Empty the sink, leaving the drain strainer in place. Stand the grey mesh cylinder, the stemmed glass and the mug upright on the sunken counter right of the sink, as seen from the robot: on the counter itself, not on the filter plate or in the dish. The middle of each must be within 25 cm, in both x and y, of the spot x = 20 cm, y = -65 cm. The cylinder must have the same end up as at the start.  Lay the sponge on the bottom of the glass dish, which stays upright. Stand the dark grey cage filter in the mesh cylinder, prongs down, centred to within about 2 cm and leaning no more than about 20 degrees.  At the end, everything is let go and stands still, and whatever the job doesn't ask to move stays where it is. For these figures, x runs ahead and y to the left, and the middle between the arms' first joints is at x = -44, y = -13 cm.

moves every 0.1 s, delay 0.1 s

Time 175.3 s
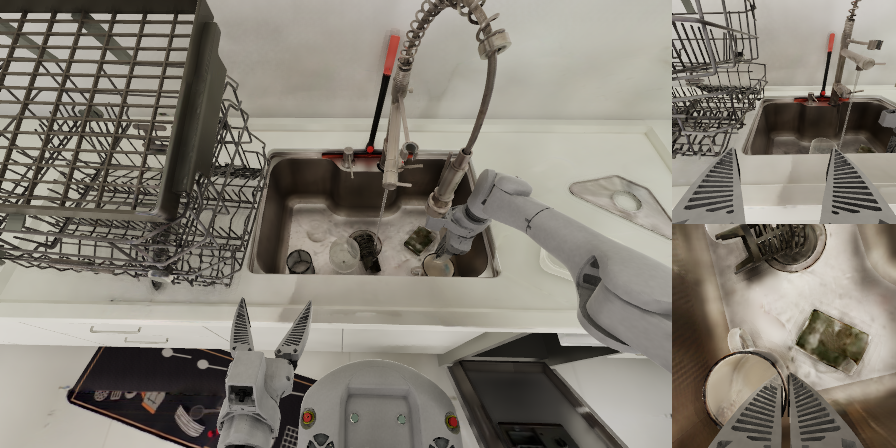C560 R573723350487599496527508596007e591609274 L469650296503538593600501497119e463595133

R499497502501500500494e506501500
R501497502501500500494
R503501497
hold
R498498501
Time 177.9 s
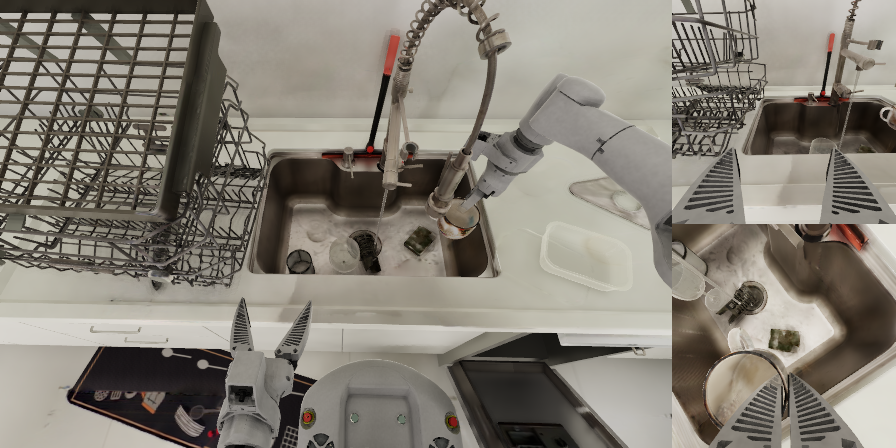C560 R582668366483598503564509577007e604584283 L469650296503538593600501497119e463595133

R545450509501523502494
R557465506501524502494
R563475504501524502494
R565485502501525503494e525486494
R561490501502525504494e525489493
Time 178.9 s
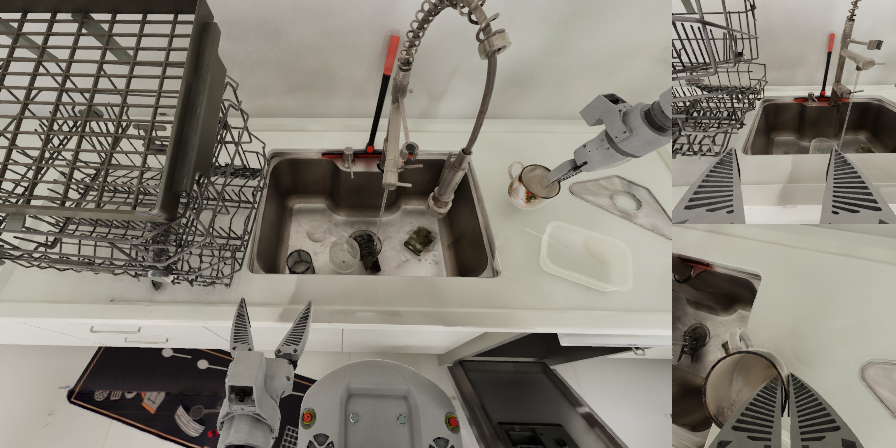C560 R625656369483597518596512526007e619575280 L469650296503538593600501497119e463595133

R498503499e504499498
R498501499e505498498
R500495503
R498497501
hold
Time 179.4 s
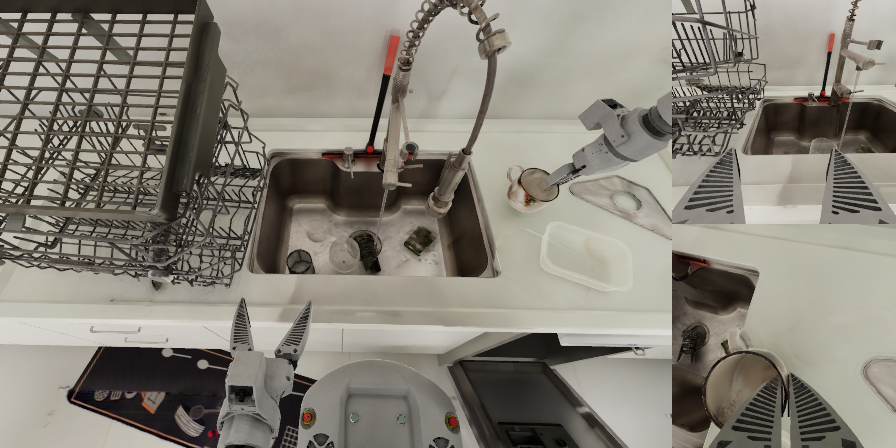C560 R625657369482597518596513527007e619575280 L469650296503538593600501497119e463595133

hold
hold
hold
hold
hold
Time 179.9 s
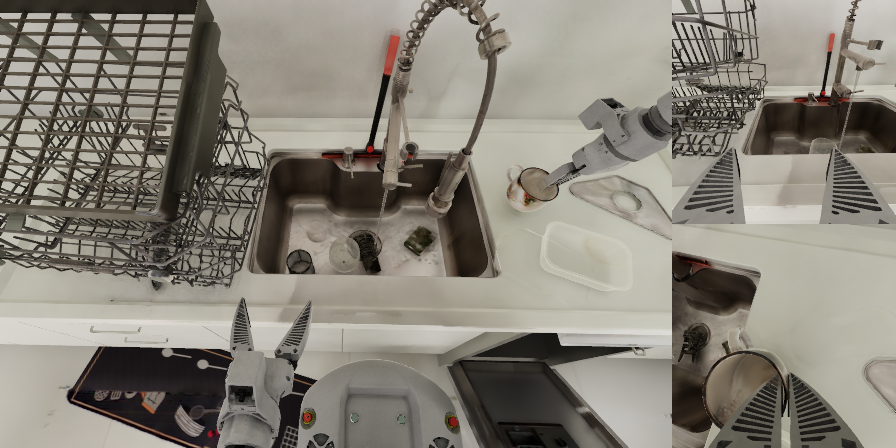C560 R625656369482597518596513526007e620575280 L469650296503538593600501497119e463595133

hold
R499502501501496499494
R498504503502492498494
R497506505503489498494
R497507504502487498494
R497507503502487498494
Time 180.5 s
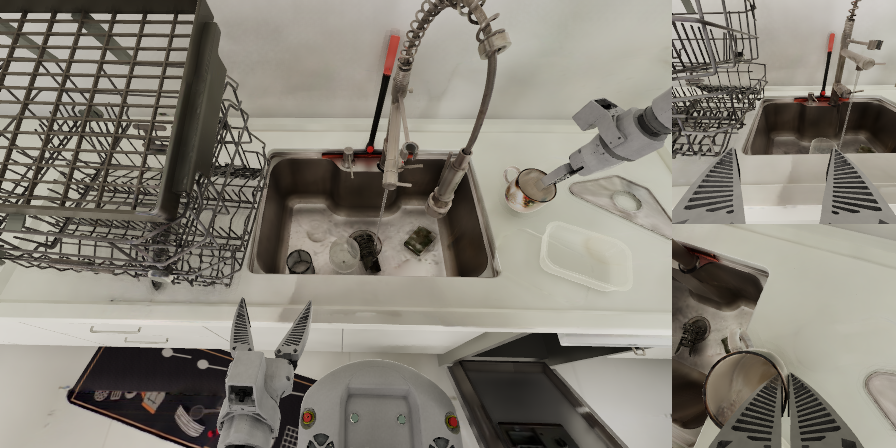C560 R624658370482597518592510537007e622576278 L469650296503538593600501497119e463595133

R496505505503487498494
R497506504502487498494
R498507504502487497494
R497506504502488497494e504498498
R496506503502489498494
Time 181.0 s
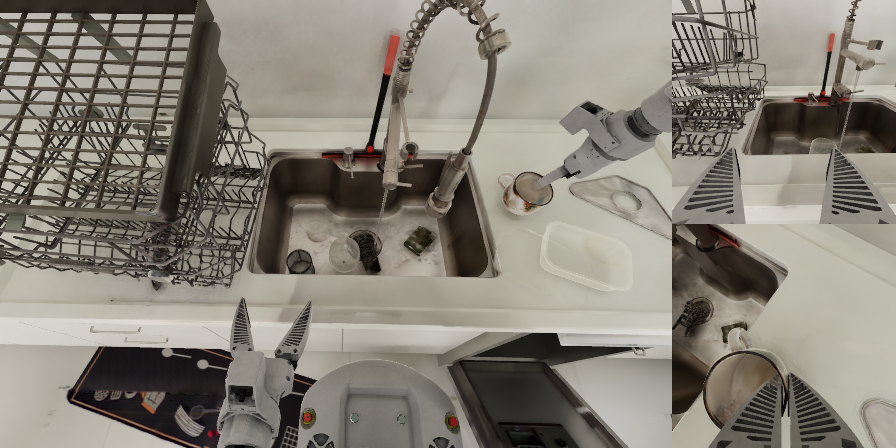C560 R622662371483597516581504559007e624577277 L469650296503538593600501497119e463595133

R496498507503491499494
R497500504502494499494
R500501502501496499494
R501501502501497499494
R501501501500498500536
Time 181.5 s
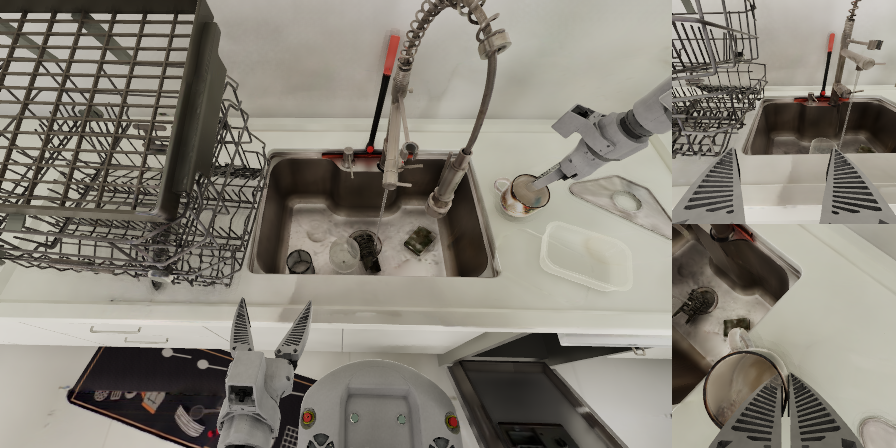C560 R621662373482597518575502566007e625576277 L469650296503538593600501497119e463595133

R501502500500499500536
R501502500500499499525
R501502499
R502502499
R502502499
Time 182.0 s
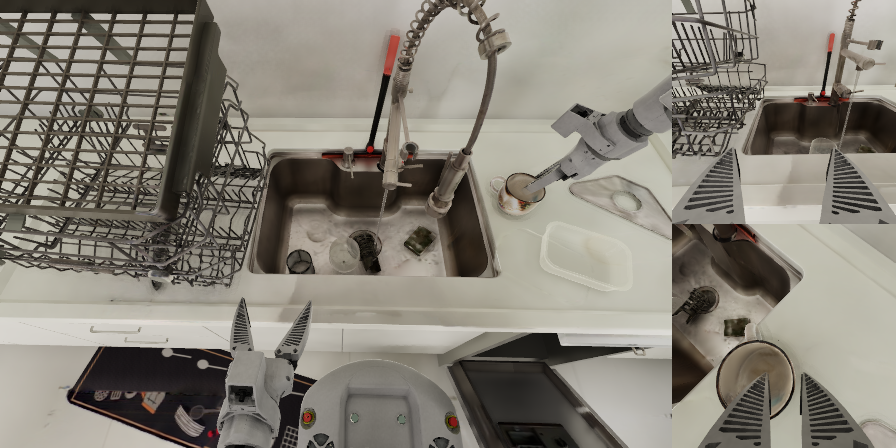C560 R621662373482597518574501567041e625576277 L469650296503538593600501497119e463595133

R502502499
hold
hold
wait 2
R502488498
R503476497
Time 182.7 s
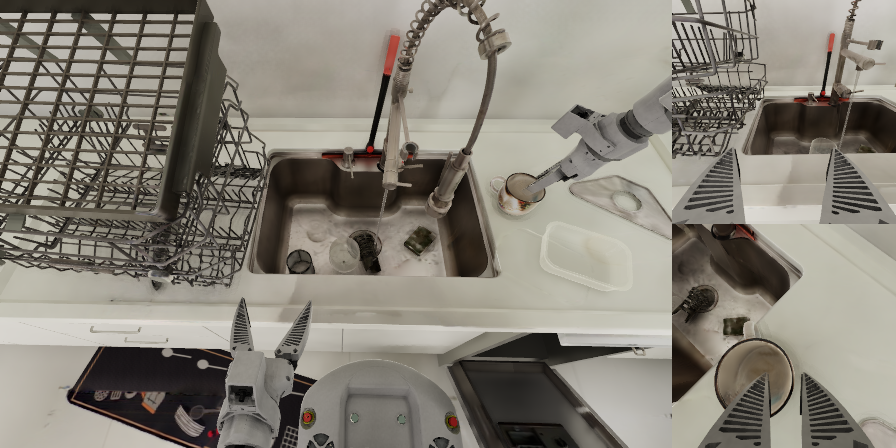C560 R622661372483597518574501567041e627575276 L469650296503538593600501497119e463595133

R501456490500499502505
R499443483499498503505
R483457469498495507510
R464476458498492510508
R454494451499493510511
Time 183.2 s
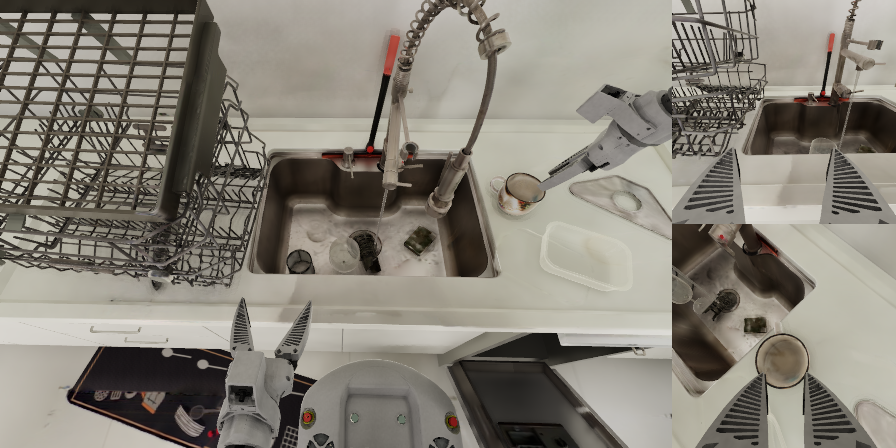C560 R617645362476596514569507572050e635568270 L469650296503538593600501497119e463595133

R453503454500495508508
R453512453500497506512
R451516455501498505509e519511476
R450520456500499504512
R449517460501499503508
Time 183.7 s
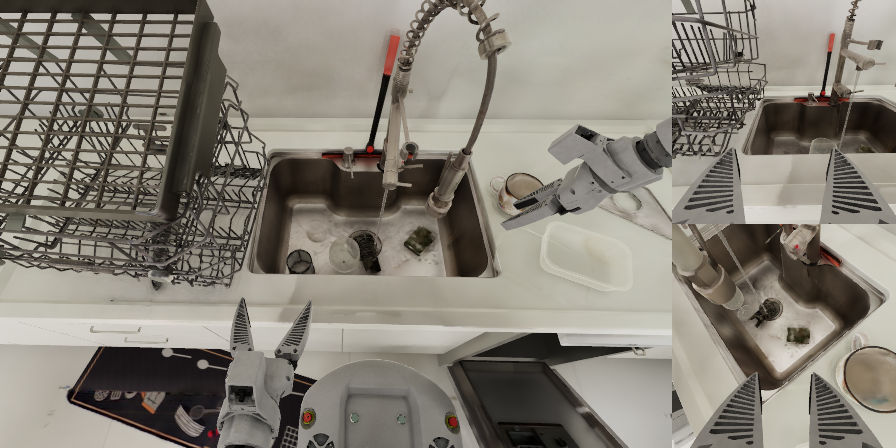C560 R588649339463592514563514577070e648572257 L469650296503538593600501497119e463595133

R447520461500500502511
R445522462499500501508
R442520466499500499512
R439518469500501499509
R435515478499502498512
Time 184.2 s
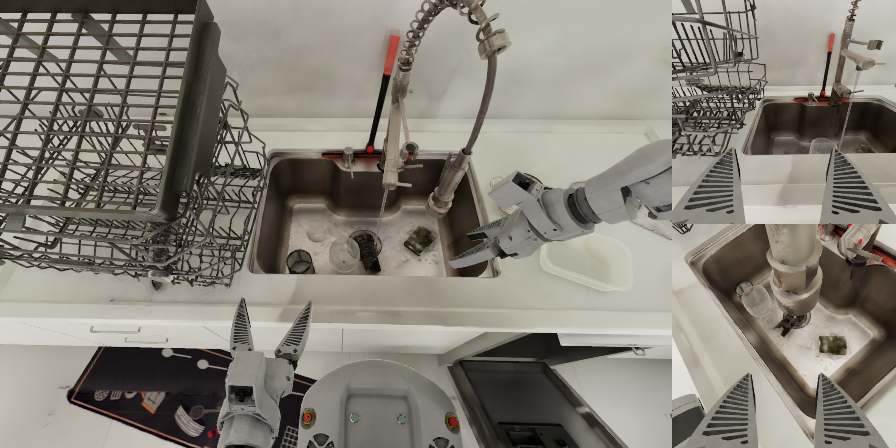C560 R560658322463592515564514575087e643578260 L469650296503538593600501497119e463595133

R430513486499504497508
R429509501499506495511
R429504514499507495508
R430503526500508494512
R432504530500508493509
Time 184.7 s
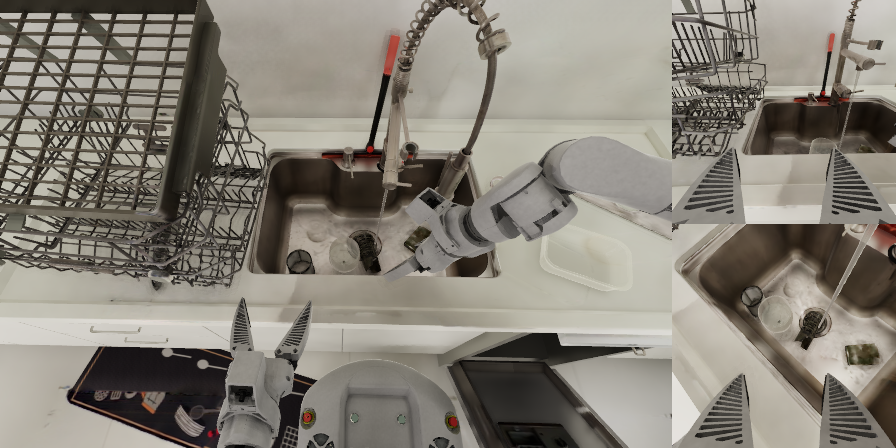C560 R528666324474595515575510566105e620580277 L469650296503538593600501497119e463595133

R436511532501508493511
R441518531501509493508
R457521520500506495500e434496504
R470522511500503498500e455498499
R480511509
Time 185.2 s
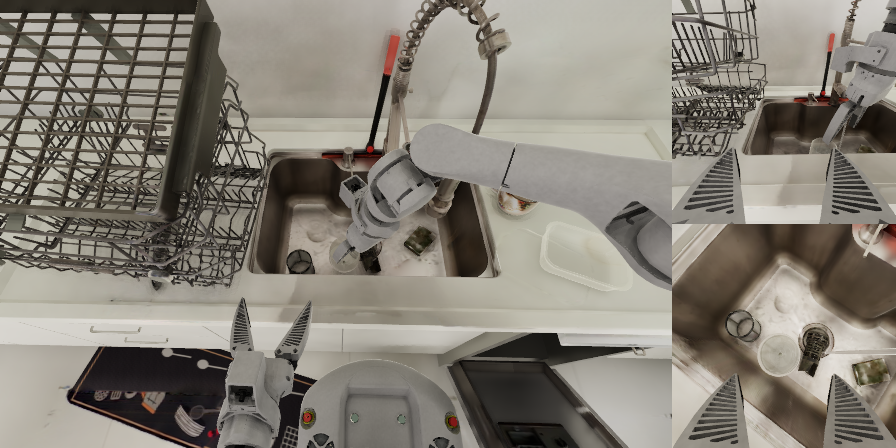C560 R508676337487598518582501557116e588579286 L469650296503538593600501497119e463595133

R488507506500501500500
R494505501
R497502498
R498500498
R498500499
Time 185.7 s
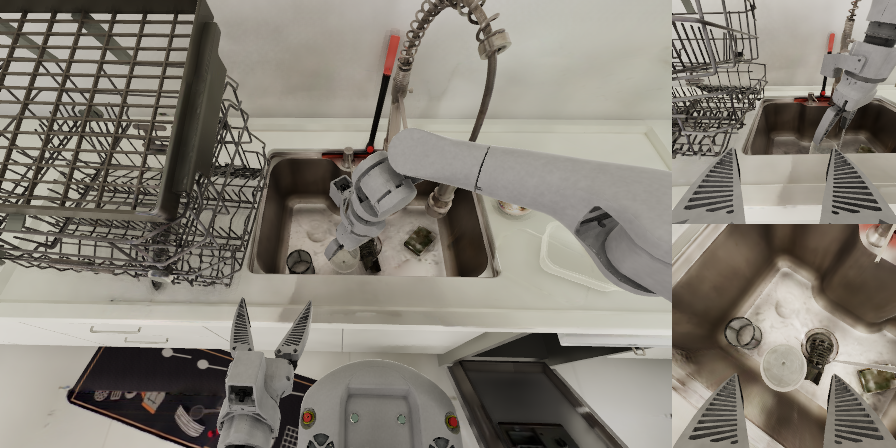C560 R504678339488598518583500555116e581579285 L469650296503538593600501497119e463595133

R498500499
R499500498
hold
hold
hold
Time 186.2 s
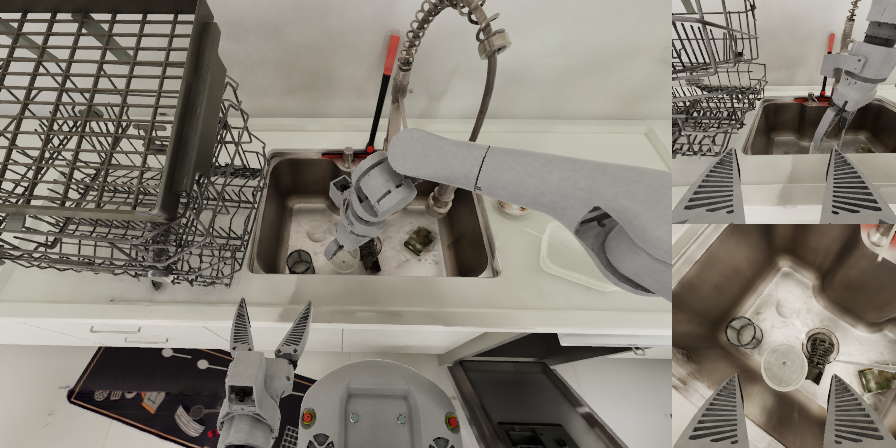C560 R504678339488598518583500555116e580580285 L469650296503538593600501497119e463595133

hold
R498513502
R496526504
R495536504
R494540503
R495532501500500500495
R495521500500500500495
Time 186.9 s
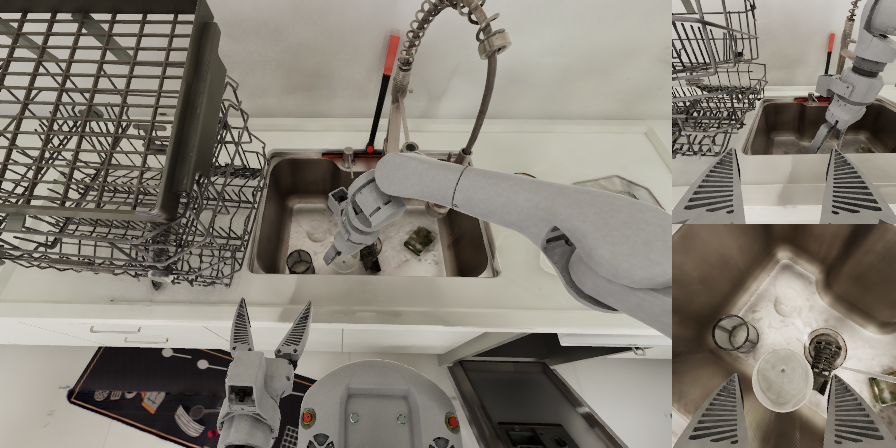C560 R503693341488598518583500556115e575587282 L469650296503538593600501497119e463595133

R496512502500500501492
R498508502500500501495
R499504502501501500490
R499502502501501500490
R498500501500500500490
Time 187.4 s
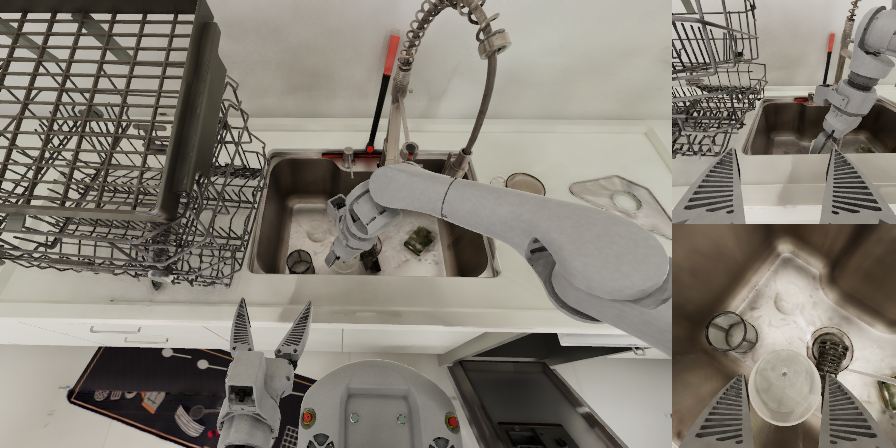C560 R502698342488598518583500555096e571590280 L469650296503538593600501497119e463595133

R498500500500500500490e497504498
R500500500500500500495
R501500500500500500495
R500500501500500500495
R500500500500500500505
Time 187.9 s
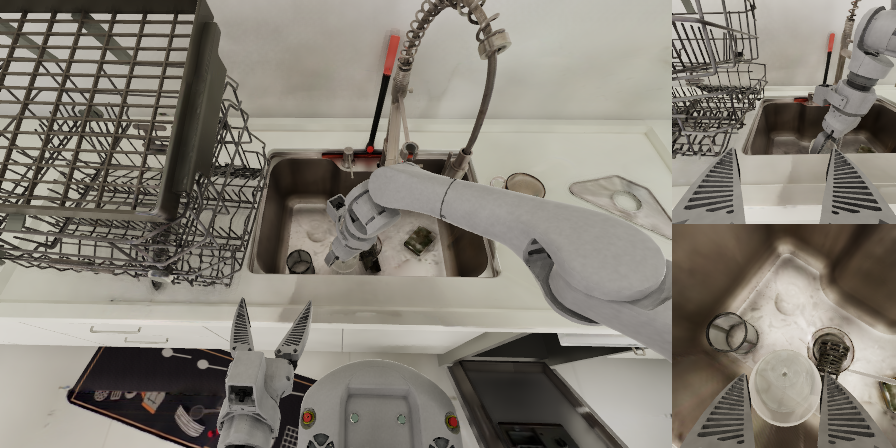C560 R501698342487597518583501555096e571591280 L469650296503538593600501497119e463595133

hold
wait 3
R500488500
R500476500
R503462499503496504500
R506466499504495505500
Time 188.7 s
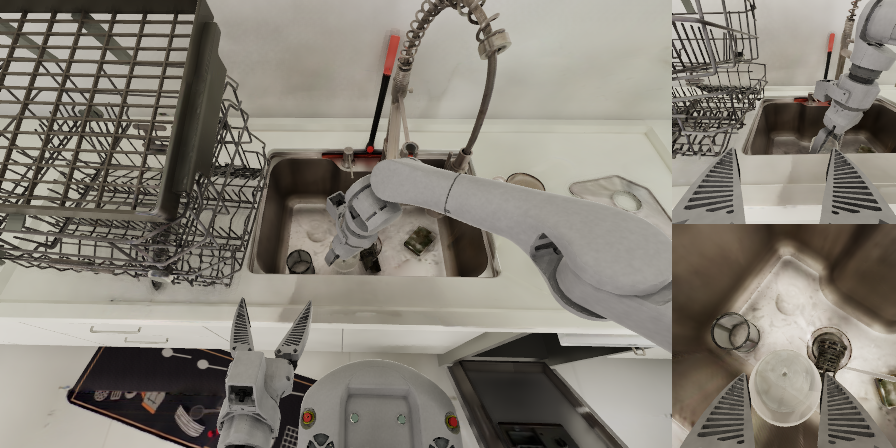C560 R502691340486597518581501558096e579587281 L469650296503538593600501497119e463595133

R512455498506495508500
R523444495509492509500
R536439495512490509500e586486493
R548447493514494505500e580491483
R555460483513499500500
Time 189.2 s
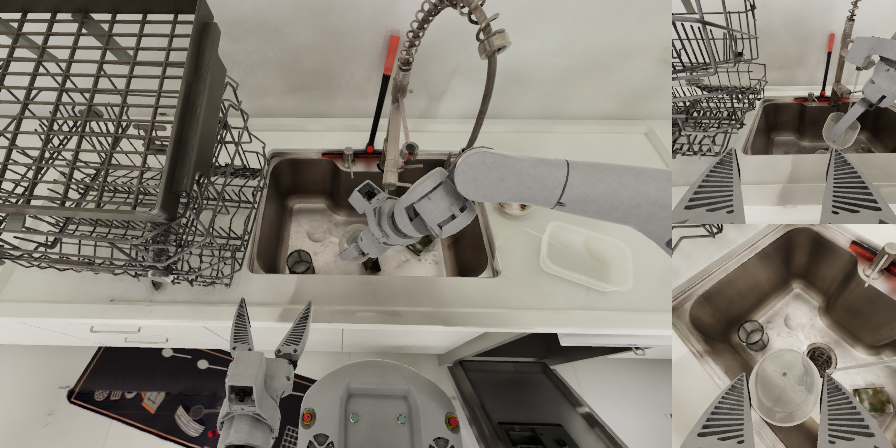C560 R515667334471591531571499570096e612580281 L469650296503538593600501497119e463595133

R558473481511502498500
R561481482509504498500
R566490491505504498500
R569494500503503498500
R570490504501501498500
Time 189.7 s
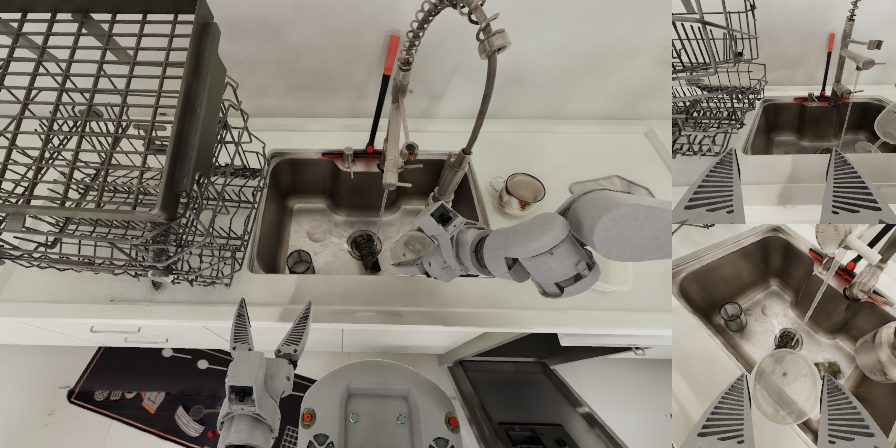C560 R542660326476587542573488567096e638577267 L469650296503538593600501497119e463595133

R569485505499500498500
R564469512499499499500
R558460514498498501500
R553451516497498502500
R550448515496498503500
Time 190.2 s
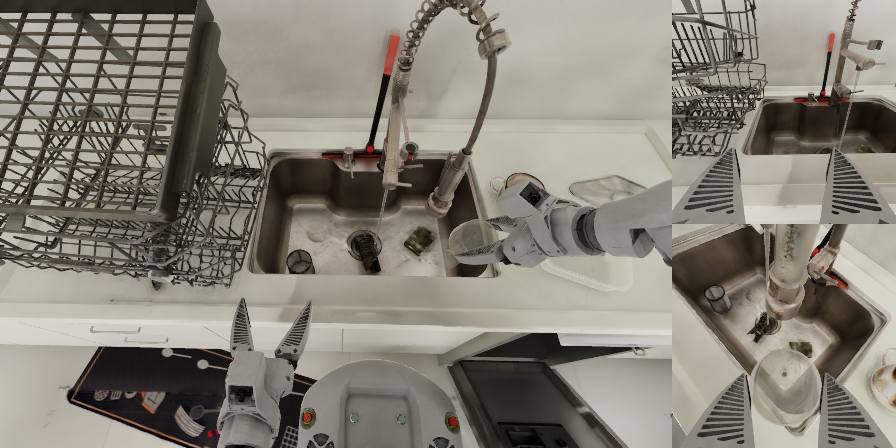C560 R575646329474590537570491571096e653571248 L469650296503538593600501497119e463595133

R551450516497499504500
R554454515496500504500
R558458514495502503500
R563459514495504503500
R568463515495508501500
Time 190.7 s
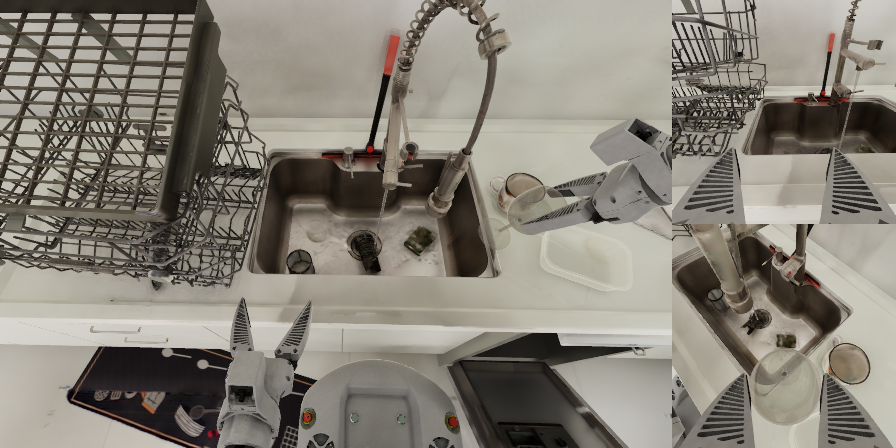C560 R601627335470591529570499572096e655564244 L469650296503538593600501497119e463595133

R568465516495511500500
R562474522496514498500
R558483527497515496500
R557493532497517496500
R556499534497519496500
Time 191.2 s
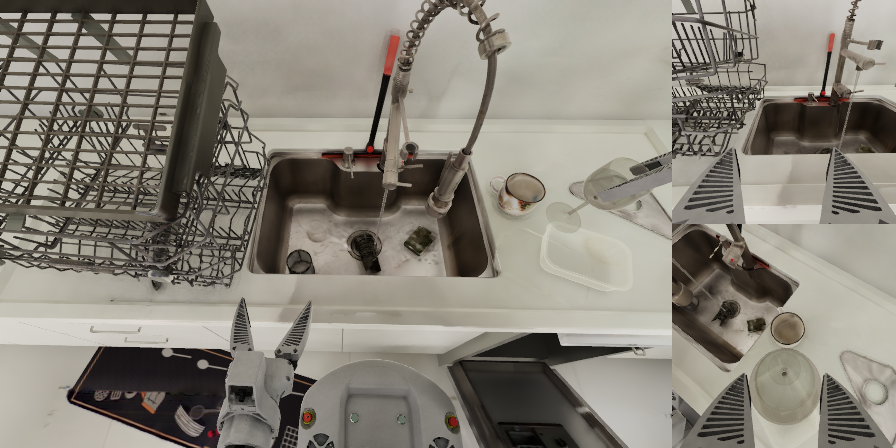C560 R633619344481594527584502554096e653559248 L469650296503538593600501497119e463595133

R551513532495520496500
R544526529494519497500
R529531518495514498500
R515530510496508498500
R504521505498504500500
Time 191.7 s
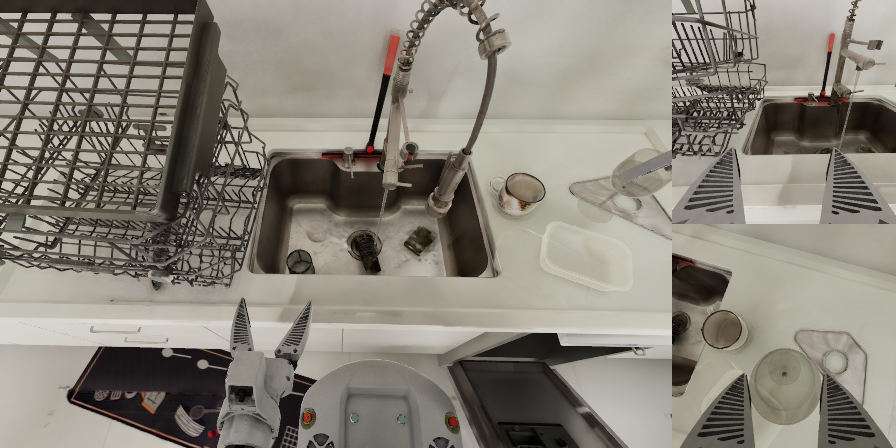C560 R657630356495597522597500524096e642558263 L469650296503538593600501497119e463595133

R500513504e495498505
R499506503e498495501
R500494506
R498495504
R498497503
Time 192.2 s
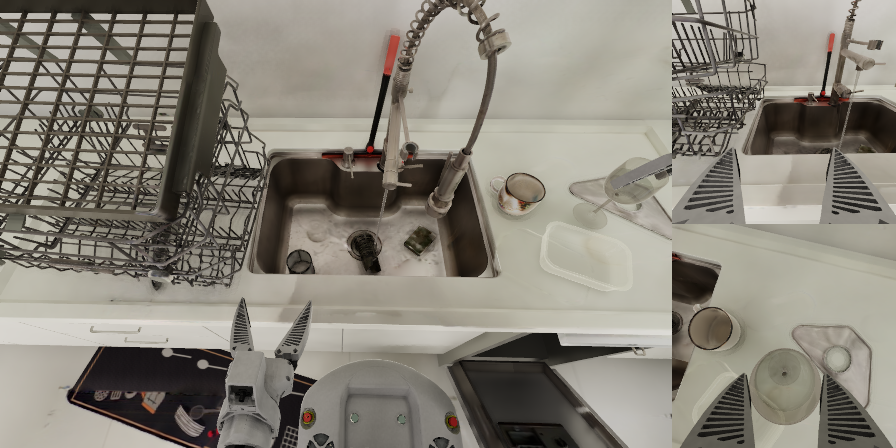C560 R657634356495598521597500523096e641559265 L469650296503538593600501497119e463595133

R498497503
R498497503
R499498502
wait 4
R500508500
R500516500
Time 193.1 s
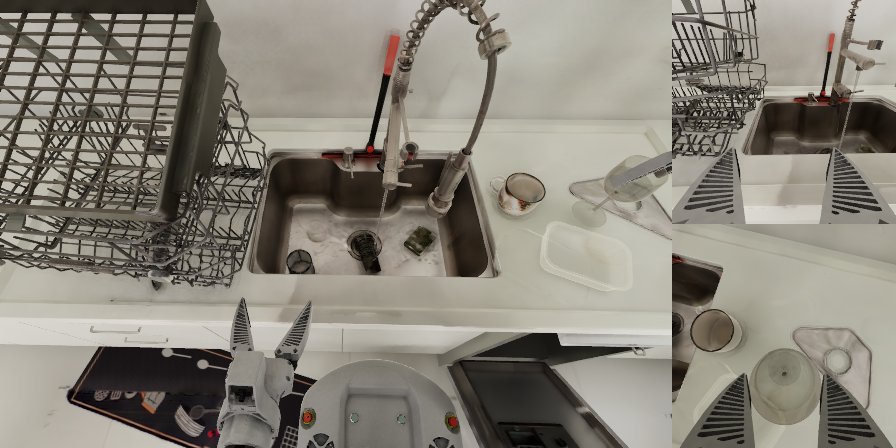C560 R657634357495597522597500523096e641559265 L469650296503538593600501497119e463595133

R499517499
R499513499499500500500e498502502
R498508500e497499502
R500503502
R500502501500500500521
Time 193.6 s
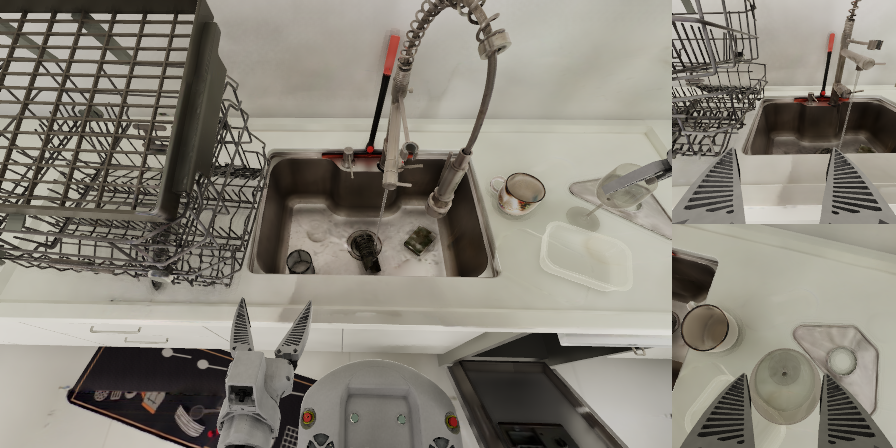C560 R657640357495597522597500523096e641561265 L469650296503538593600501497119e463595133

R500502500499500500521
R499503499499500500512
R500502499
R501502499
R500502499
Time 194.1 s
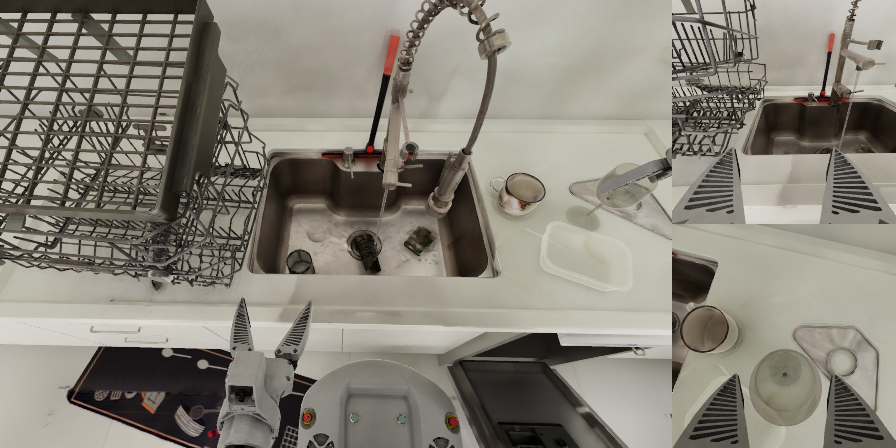C560 R657640357494598521597500523115e641561265 L469650296503538593600501497119e463595133

hold
hold
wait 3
R501488497
R501476495
R501455492501499501500
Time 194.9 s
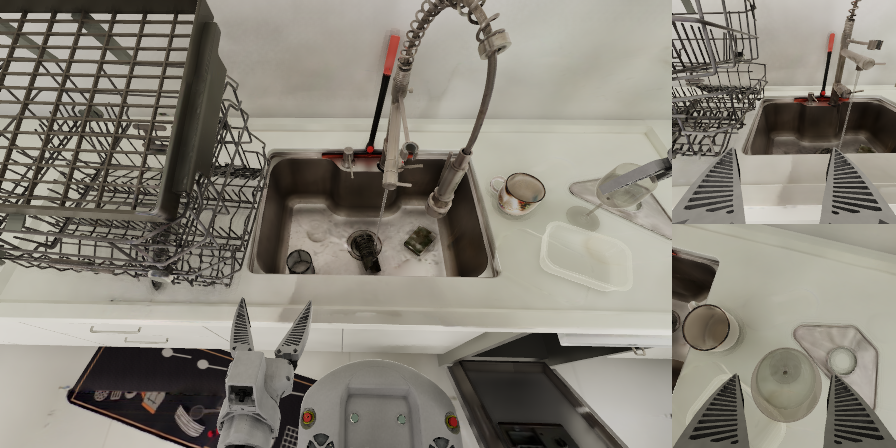C560 R657636356494598521597500524115e642559264 L469650296503538593600501497119e463595133

R499440489501497502500
R474456486504491506496
R448478486506484508500
R440503479504484508492e524502468
R440514480504486508495e519509474
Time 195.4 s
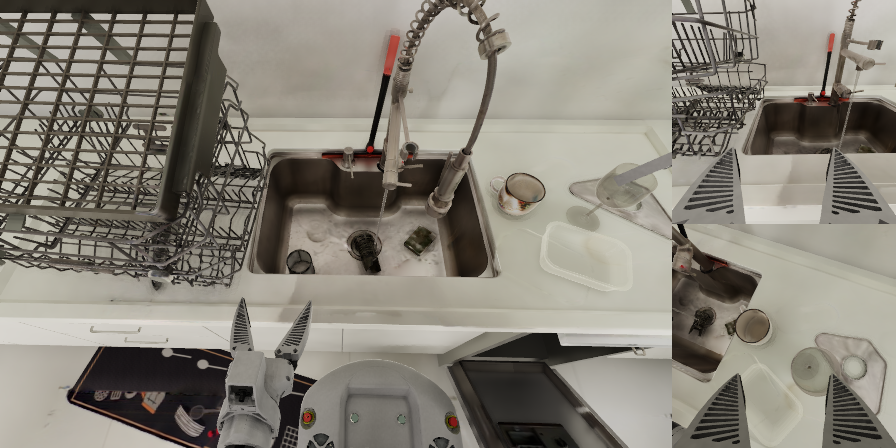C560 R639623348481596523591508542108e648553255 L469650296503538593600501497119e463595133

R441520481504487507493
R441524481503488506495
R441529479502489506492
R440529480502489506495
R440528480502490505493
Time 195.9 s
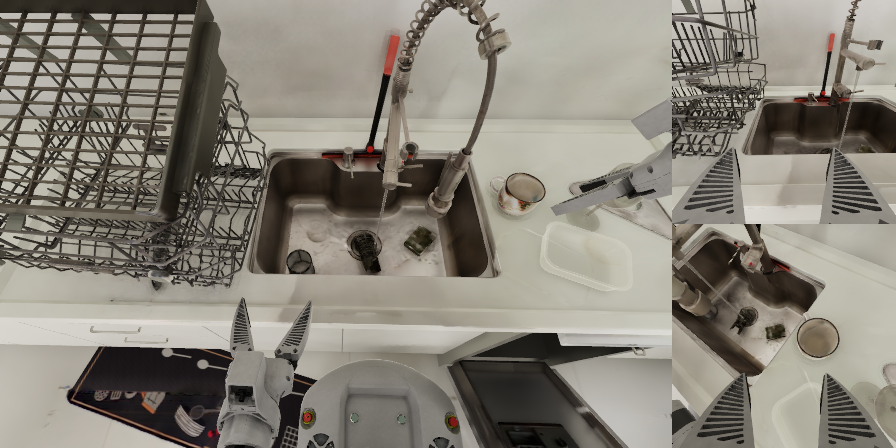C560 R611632340467592523579513559096e654560247 L469650296503538593600501497119e463595133

R439527480502491505495
R439526479502491505492
R439525480503491504495
R437524480503492504493
R436523479503493504495
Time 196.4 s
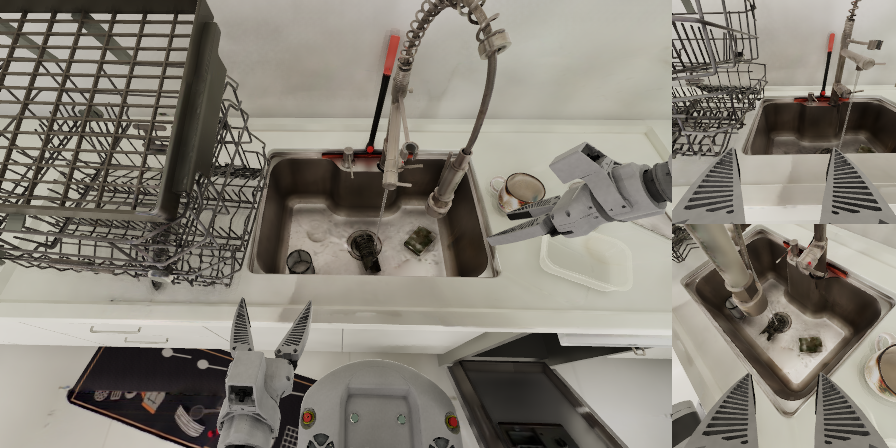C560 R576646330456587522567516573081e654567247 L469650296503538593600501497119e463595133

R436523479503494504492
R436524479502494504495
R434523482502494504493e487519521
R433521484503495503495e483522525
R432524488503495503492
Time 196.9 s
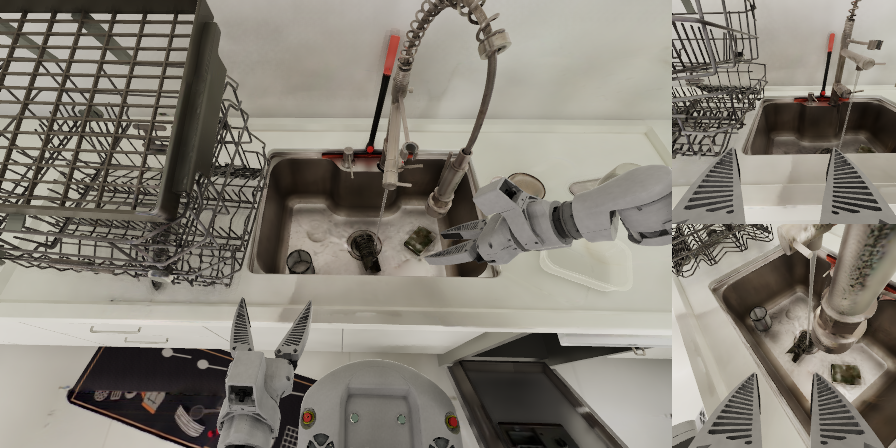C560 R544656324450583523559513580068e648573255 L469650296503538593600501497119e463595133

R430520496503495503495
R431517509504496503493
R433518516504496503495
R437520524504497502492e452529530
R440522529504497502495e448532526
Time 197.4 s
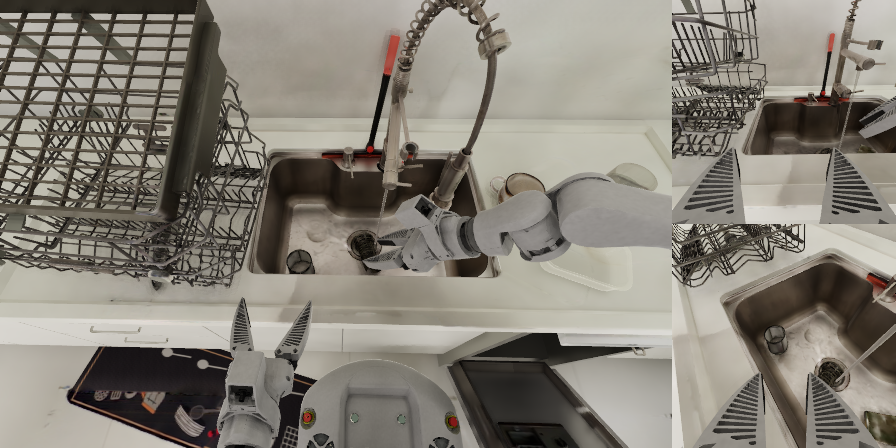C560 R511664332444578527552508585054e630582271 L469650296503538593600501497119e463595133

R446537524502497501493
R446539524502497502495
R448542523502497501492
R450545520503497501494
R452548516503498501500e443535494
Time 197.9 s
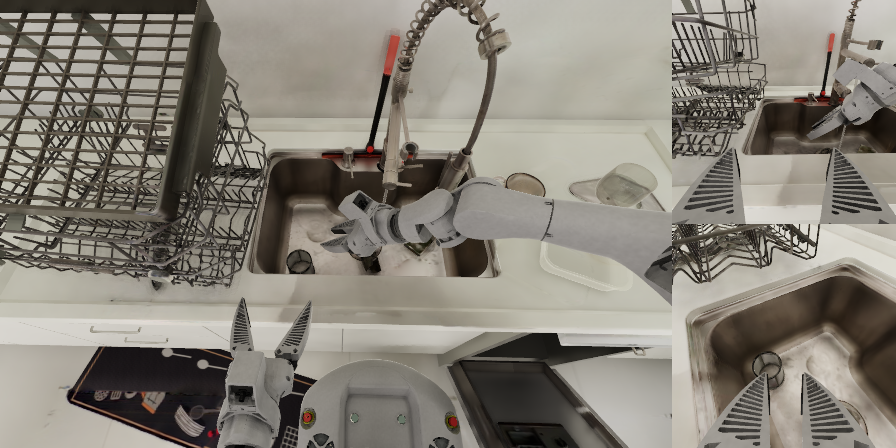C560 R486683347442576529548504587040e605596278 L469650296503538593600501497119e463595133

R455551513502499501500e441536487
R466543503501499501500
R477533498
R487522499
R492515499501500500500
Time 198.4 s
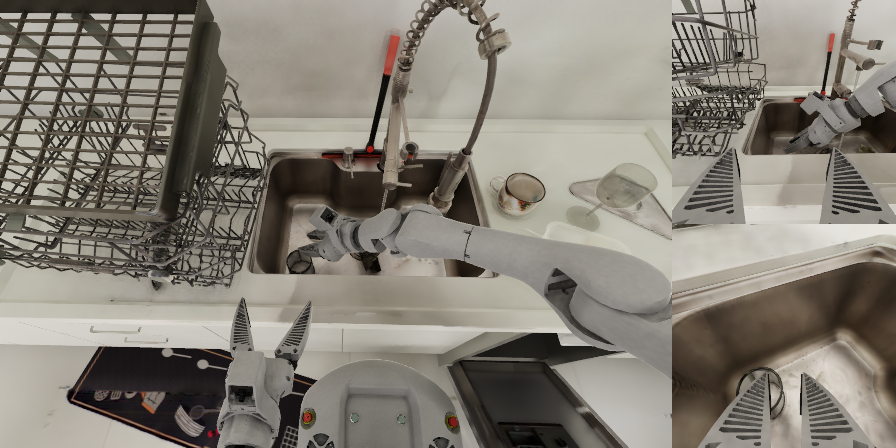C560 R472701352441575530547501588040e585608275 L469650296503538593600501497119e463595133

R496508499
R499504499
R501502502
R502502502
R502502501
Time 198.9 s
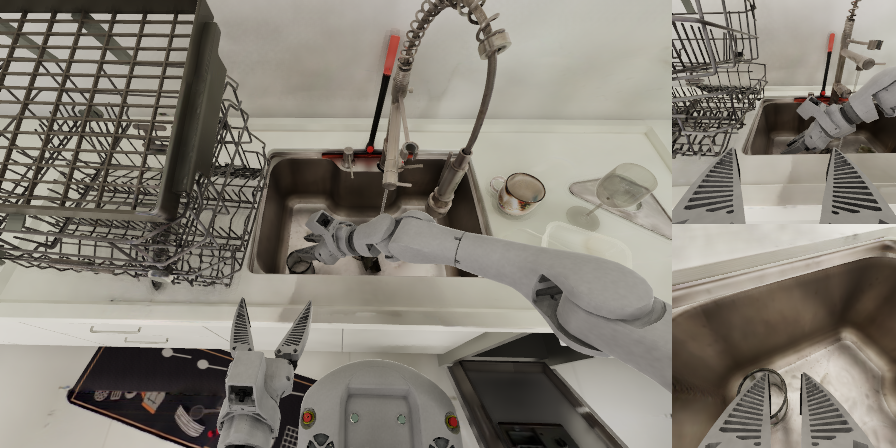C560 R471703351441574531547501588040e582609273 L469650296503538593600501497119e463595133

R502502500
R501501501
hold
hold
hold
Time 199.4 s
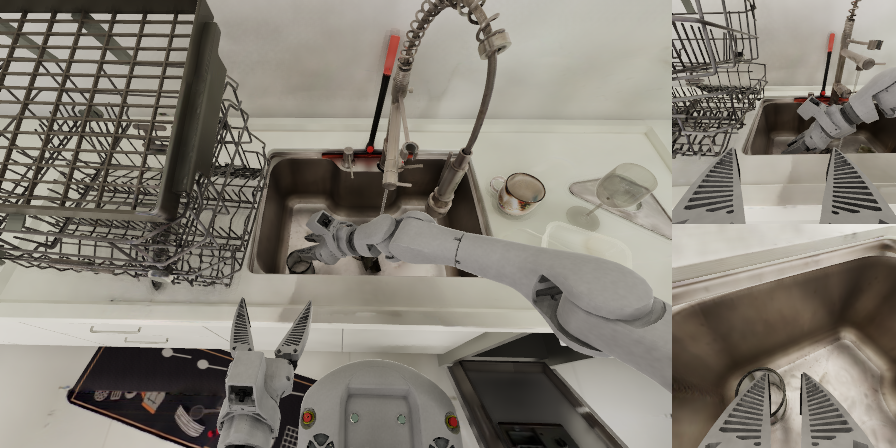C560 R471703351441574531547501588040e581610272 L469650296503538593600501497119e463595133

hold
R499509500
R498519500500499500500
R496524497
R495523497499498500500
R495517497499498500495
R495511498500499501495
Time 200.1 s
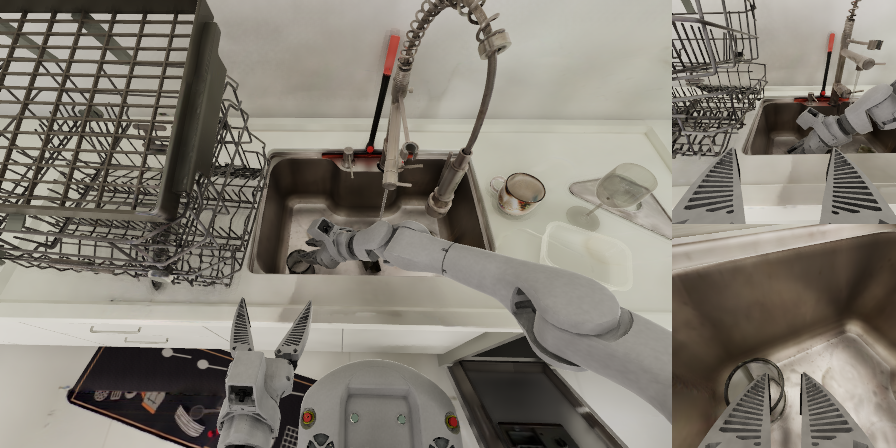C560 R471713352441575530545500589038e574613269 L469650296503538593600501497119e463595133

R496508498500500501494
R498506497
R498503497499499500490
R498502499499499500490e492502496
R498500500500500500490
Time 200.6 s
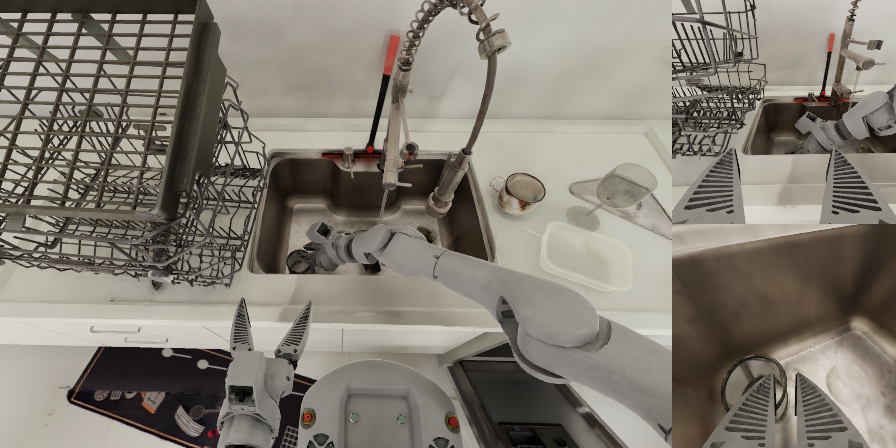C560 R470716352440575530545500589024e569615266 L469650296503538593600501497119e463595133

R497499498500500501490
R499499499500500500491
R500499501500501500494
R500499500500501500495
R501500500499500500495
